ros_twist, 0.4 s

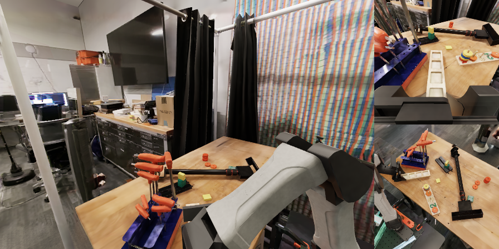R 262 212 26, 66 -54 -52, -63 -78 2, 51. Camera 62 454 470, 69 -68 -24, -71 -71 -2

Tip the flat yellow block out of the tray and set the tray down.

twist: {linear: {x: -0.002, y: -0.002, z: -0.006}, angular: {x: 0.00, y: 0.00, z: 0.01}}
gripper: {position: 0.044}
